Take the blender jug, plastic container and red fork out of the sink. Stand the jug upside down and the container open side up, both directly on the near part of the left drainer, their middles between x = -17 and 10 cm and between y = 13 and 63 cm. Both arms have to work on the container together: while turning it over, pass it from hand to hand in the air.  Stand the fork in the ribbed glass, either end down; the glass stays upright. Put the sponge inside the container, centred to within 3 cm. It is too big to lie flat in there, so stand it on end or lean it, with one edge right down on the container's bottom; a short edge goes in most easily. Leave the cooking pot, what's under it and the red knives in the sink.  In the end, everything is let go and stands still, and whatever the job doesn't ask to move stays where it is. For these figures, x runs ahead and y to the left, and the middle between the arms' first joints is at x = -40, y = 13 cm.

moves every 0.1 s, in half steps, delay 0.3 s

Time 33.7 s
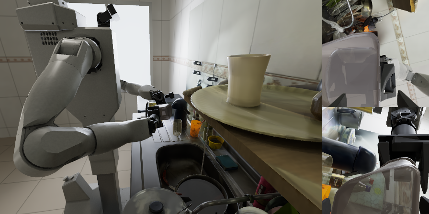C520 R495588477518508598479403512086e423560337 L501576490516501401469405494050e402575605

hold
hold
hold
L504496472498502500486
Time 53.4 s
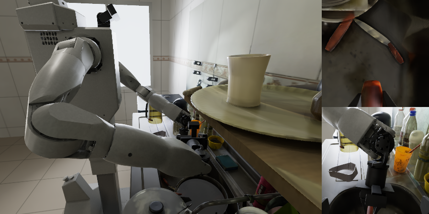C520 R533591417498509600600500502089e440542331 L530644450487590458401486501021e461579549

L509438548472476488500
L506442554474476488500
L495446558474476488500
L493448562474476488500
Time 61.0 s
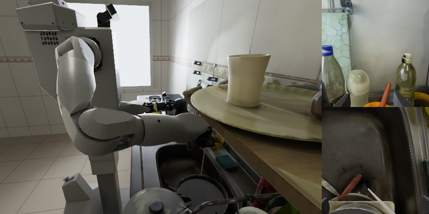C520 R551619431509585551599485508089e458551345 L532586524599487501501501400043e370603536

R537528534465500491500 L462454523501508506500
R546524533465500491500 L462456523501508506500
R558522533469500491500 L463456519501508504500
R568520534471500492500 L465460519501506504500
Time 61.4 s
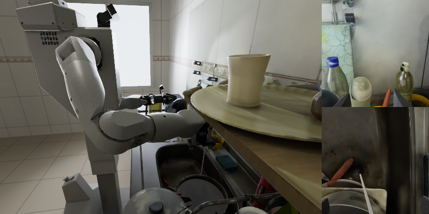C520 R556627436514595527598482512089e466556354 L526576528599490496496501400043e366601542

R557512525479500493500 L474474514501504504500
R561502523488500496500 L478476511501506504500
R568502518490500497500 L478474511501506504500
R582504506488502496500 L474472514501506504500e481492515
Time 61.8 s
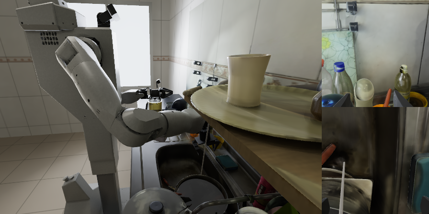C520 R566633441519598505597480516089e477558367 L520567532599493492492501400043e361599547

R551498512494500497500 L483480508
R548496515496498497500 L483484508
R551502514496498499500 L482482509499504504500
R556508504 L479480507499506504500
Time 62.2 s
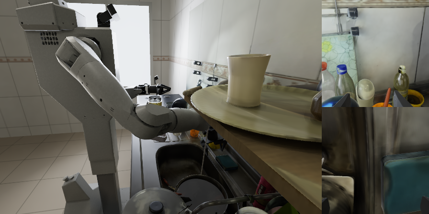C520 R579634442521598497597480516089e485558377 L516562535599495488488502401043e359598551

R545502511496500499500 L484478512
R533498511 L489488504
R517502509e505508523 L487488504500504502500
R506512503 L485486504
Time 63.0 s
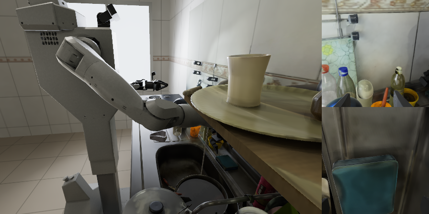C520 R592634446522597494596479517089e492558390 L511556538599498484484501401043e356596554

R498514502 L490490502
R498512502 L491490503
R498508502 L494496499
R498506500
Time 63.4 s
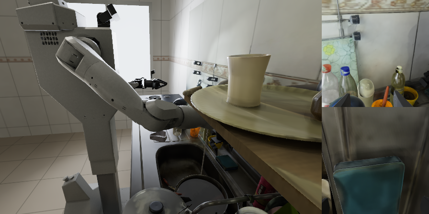C520 R592637445522597494596479517089e492558391 L509554539599499484484501401043e355595556

R498504500
R498504500
R498504500
hold
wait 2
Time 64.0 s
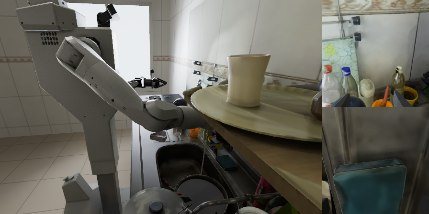C520 R592638445522597494596480517089e491559392 L508553540599499484484501401043e354595556

hold
R497520491500498498500
R494534485500496498500
R490534486
R501522494
R520506501
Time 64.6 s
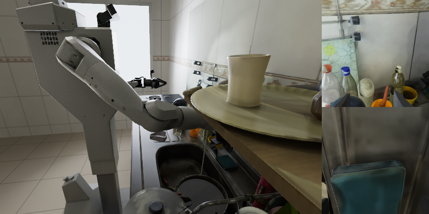C520 R592640445523597495596478519089e491559392 L508553540599500483483501401043e354595556

R519498507
R513498510499498504500
R505506507499498510500
R504512501496500512500
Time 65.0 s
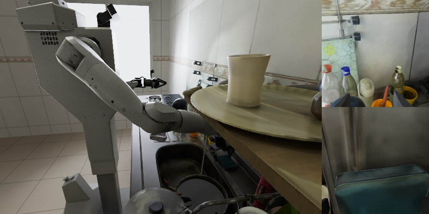C520 R591646442521597494596480519089e490561393 L508553540599500483483501401043e354595556

R501510504496500512500
R501510504498500512500
R503510507498500512500
R503506505499502508500
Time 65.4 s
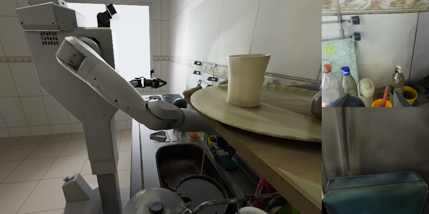C520 R592648443516598493597486520089e493561399 L508553540599500483483501401043e354595556

R503498507499502504479
R501494506500500500479
R502496500500500500489
R502496498500500500494
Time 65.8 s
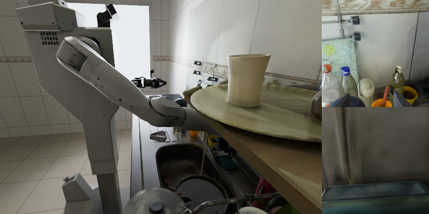C520 R592650443509599491598493520085e495560405 L508553540599500483483501401043e354595556

R502496500500500500494
R502496498500500500494
R502498500500500500504
hold
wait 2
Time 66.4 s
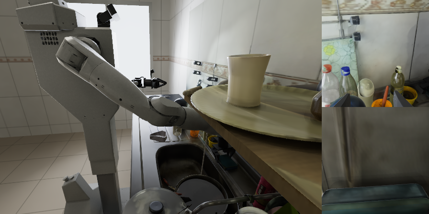C520 R592650444509599491598493520075e495560405 L508553540599500483483501401043e354595556

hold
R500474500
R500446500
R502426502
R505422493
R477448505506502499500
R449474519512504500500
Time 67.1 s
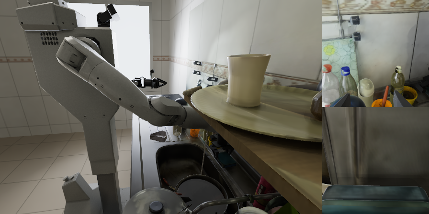C520 R591645446507599491598495522074e495559402 L508553540599500483483501401043e354595556

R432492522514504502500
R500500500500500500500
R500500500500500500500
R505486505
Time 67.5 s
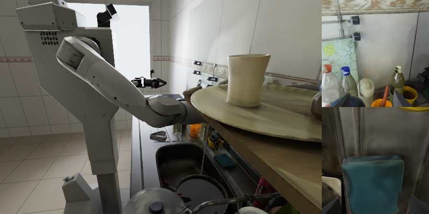C520 R588632449510599497598491519067e494556393 L508553540599500483483501401043e354595556

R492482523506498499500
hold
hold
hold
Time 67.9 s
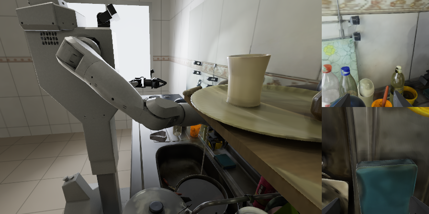C520 R585633449509600498598491519067e493557390 L508553540599500483483501401043e354595556

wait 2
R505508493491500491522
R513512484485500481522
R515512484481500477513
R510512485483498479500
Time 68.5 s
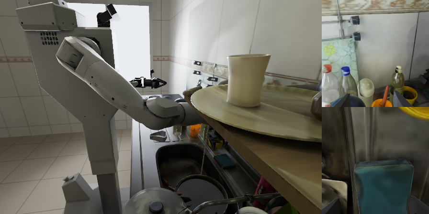C520 R586632449510599497598490519072e493556390 L508553540599500483483501401043e354595556

R508506489490498488500
R503508494
R502510498
R502514500
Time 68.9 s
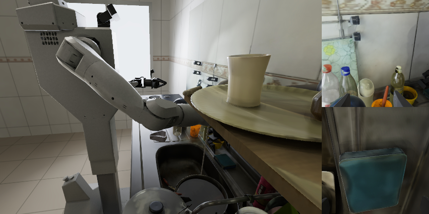C520 R589634446524596486596480521089e492557390 L508553540599500483483501401043e354595556

R500516500
R498518502
R497516504
R499508504
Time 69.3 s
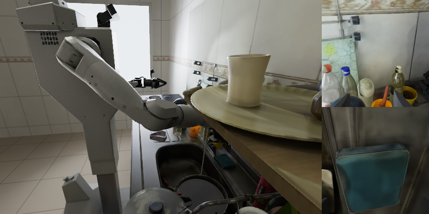C520 R589636444524596485596479521089e492558390 L508553540599500483483501401043e354595556

hold
hold
hold
R503518507
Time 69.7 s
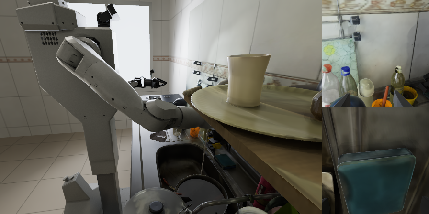C520 R589638444524596485596479521089e491559391 L508553540599500483483501401043e354595556

R502534510500500498500
R498532512
R502522510
R515510506
R516504502
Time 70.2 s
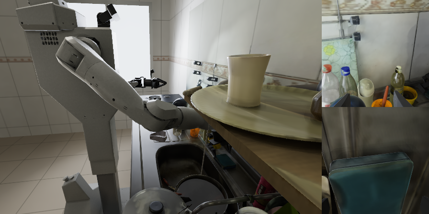C520 R590641445526595485595478521089e491560393 L508553540599500483483501401043e354595556

R510504503497500506500
R504508503497500510500
R503512505498500512500
R501512504498500512500
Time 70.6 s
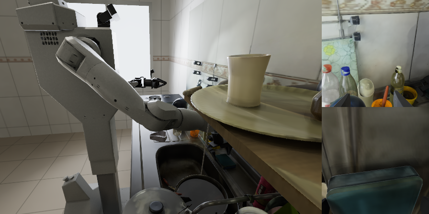C520 R591645446524596484596480521089e492561397 L508553540599500483483501401043e354595556

R502512502496500512500
R501512504496500512500
R503506507499500508500
R503500507499500504479
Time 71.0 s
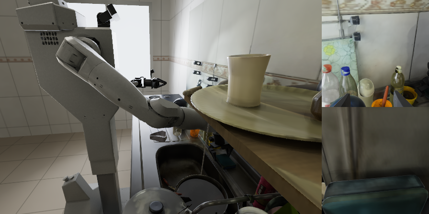C520 R591648446516597482597488522089e494561403 L508553540599500483483501401043e354595556

R502498502500500500479
R500498498500500500489
R498500498500500500494
R500500500500500500494
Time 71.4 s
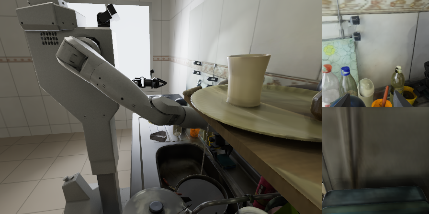C520 R591650447512598482597492522077e495560407 L508553540599500483483501401043e354595556

R500500500500500500494
R500500500500500500504
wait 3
R500470500
R500440500
R500416498
R501410496502502498500
R475440506508504499500
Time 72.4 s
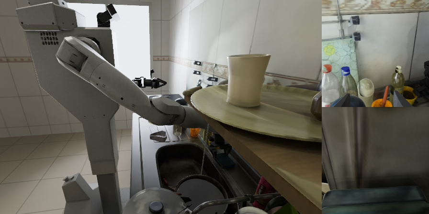C520 R589648448511598482597494523075e495559406 L508553540599500483483501401043e354595556

R449472519514504500500
R430494524516502502500
R444512510508502503500
R444510508508502503500
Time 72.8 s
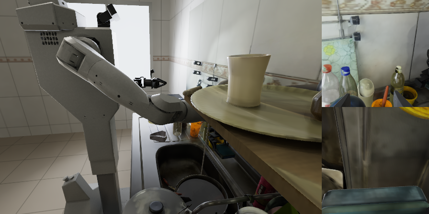C520 R587632450512598485597492521075e496555396 L508553540599500483483501401043e354595556

R441498515512504502500
R431492528516504500500
R457496514510504500500
R454498511510502501500
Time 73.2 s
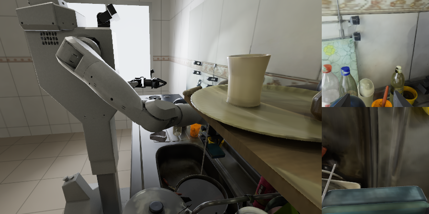C520 R574634454509599492598493519075e490558388 L508553540599500483483501401043e354595556

R441496515514504502500e458528469
R426492523520504503500e449534464
R444504512512504504500
R442506509512504504500
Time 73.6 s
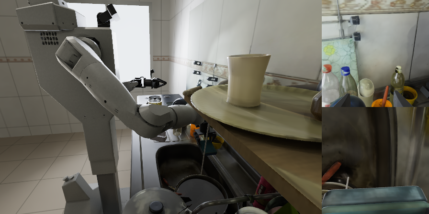C520 R565631459509600502598491516075e485561382 L508553540599500483483501401043e354595556

R439494515518506503500
R425484525522504503500
R450494509512502502500
R446498506514504504500
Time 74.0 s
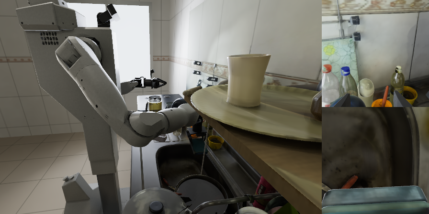C520 R554630463507599512599491512075e478566376 L508553540599500483483501401043e354595556

R441490513520506503500e442532479
R428480521524506504500e431536475
R440500511514504504500
R433504512516504504500
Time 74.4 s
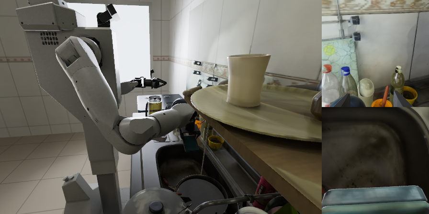C520 R543627466506597524599492508075e470569371 L508553540599500483483501401043e354595556

R433494516520504503500
R428482521524506504500
R446496510514504504500
R442500511514504504500
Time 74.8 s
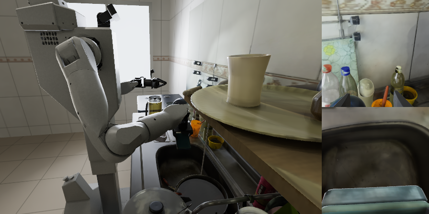C520 R532625470506593537600492503075e459574367 L508553540599500483483501401043e354595556

R439488515520506503500e432526492
R426482521524506504500e418530492
R437500515516502504500
R435498516516502504500
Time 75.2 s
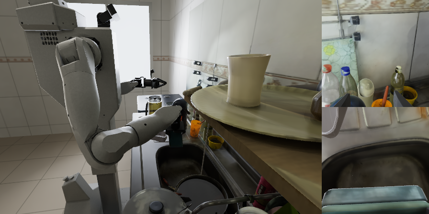C520 R521622473506588548600494499075e449578364 L508553540599500483483501401043e354595556

R432488522521504505500
R432480524524506504500
R443496516516504504500
R450498513512502504500
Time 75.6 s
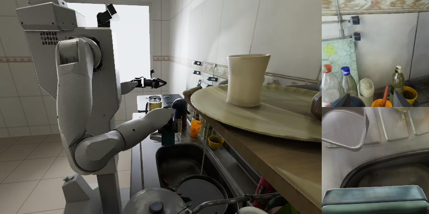C520 R510620476506581558600496495075e436582362 L508553540599500483483501401043e354595556

R457492514512502502500
R466486511512504500500
R472492510510504501500
R474496508508502501500
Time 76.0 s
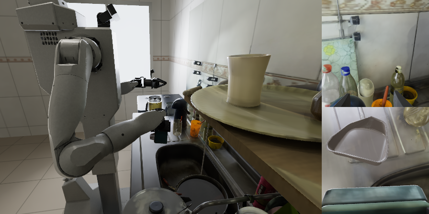C520 R499618479506575566600499492075e425584361 L508553540599500483483501401043e354595556

R479496507508500501500
R485494504506502501500
R489494504506502501500
R487494506
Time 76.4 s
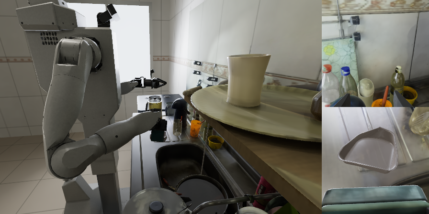C520 R494617481507570571600500490075e419585361 L508553540599500483483501401043e354595556

R485494506506502499500
R491496503
R494498501
hold
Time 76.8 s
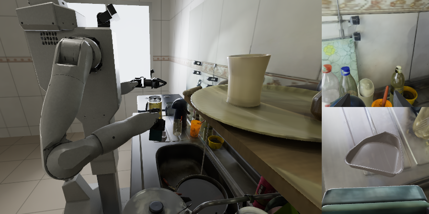C520 R492616482507568573599501489075e416585361 L508553540599500483483501401043e354595556

hold
hold
hold
hold
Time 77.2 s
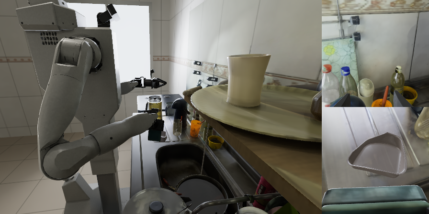C520 R490616482508567574599501489074e414585361 L508553540599500483483501401043e354595556

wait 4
R508498529514496500500
R513494559530492501500
R519496576538492502500
R519496576536492501500
R517496575536492501500
R517496577536492501500
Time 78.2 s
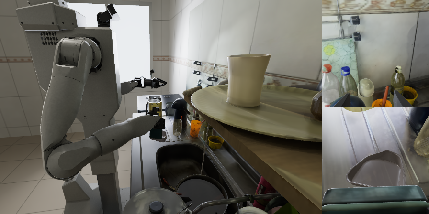C520 R492614489506556583600502492074e414588366 L508553540599500483483501401043e354595556

R516516571534492501500
R513534563530494501500
R510536542520496503500
R505538521508498503500
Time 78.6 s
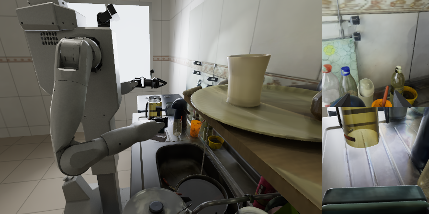C520 R496613503500533594600503499074e415595378 L508553540599500483483501401043e354595556

R501536508
R502536500
R500536500
R498528502
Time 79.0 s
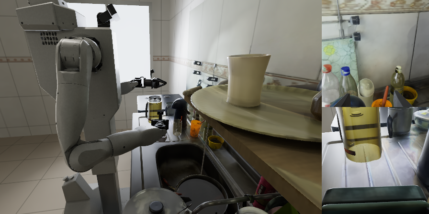C520 R497619511498521598600504501074e416599388 L508553540599500483483501401043e354595556

R496522501
R498518502
R498520502
R498520502
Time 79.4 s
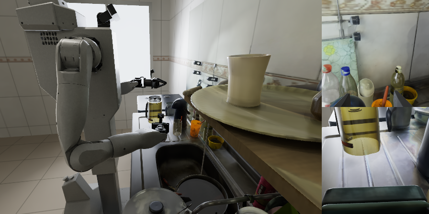C520 R498625510498521598600504501074e416599388 L508553540599500483483501401043e354595556

R498518502
R496512501
R498506502
R498504502
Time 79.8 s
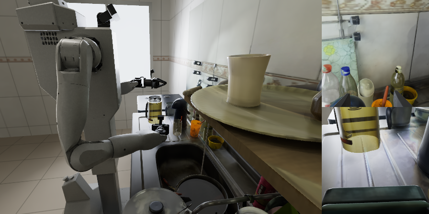C520 R498628510498521598600504501074e416600389 L508553540599500483483501401043e354595556

R498504502
R496504501
R496504501
R498502502
R498502500
hold
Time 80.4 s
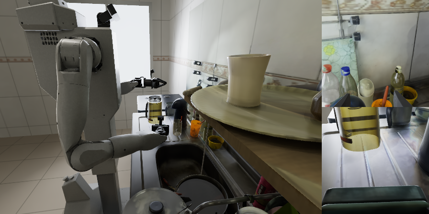C520 R498629510498521598600504501074e416600389 L508553540599500483483501401043e354595556

hold
R500500500502500500516
R500500500502500500516
R500502500500500500511
hold
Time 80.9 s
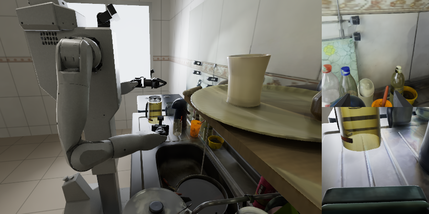C520 R497629510498521598600504501076e416600389 L508553540599500483483501401043e354595556

hold
hold
hold
R500494472
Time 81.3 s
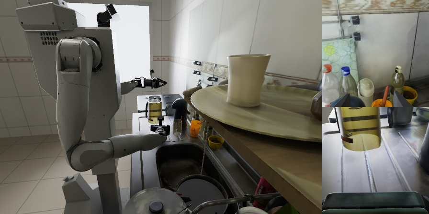C520 R497629511498521598600504502089e416599389 L508553540599500483483501401043e354595556

R502488446
R502466436
R504452434
R500426458
R497408477
R498400486
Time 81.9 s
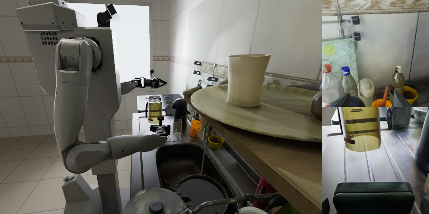C520 R498624503497520598600504502089e415597383 L508553540599500483483501401043e354595556

R500398484
R500440488
R501482492
R501504496
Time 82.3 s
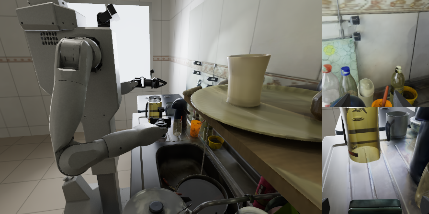C520 R498606498497520598600504502089e415594377 L508553540599500483483501401043e354595556

R498504498
hold
hold
hold
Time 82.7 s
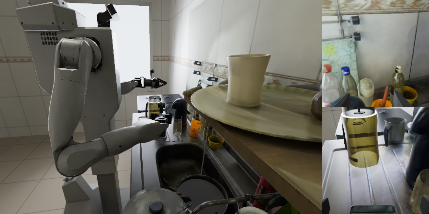C520 R499601496498520598600503501089e416593374 L508553540599500483483501401043e354595556

hold
hold
hold
hold
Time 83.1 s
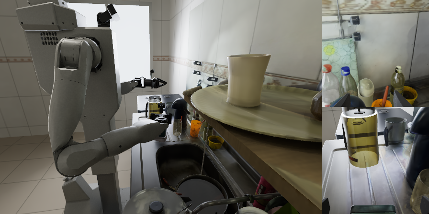C520 R499601496498520598600503501089e416593374 L508553540599500483483501401043e354595556

hold
hold
hold
hold
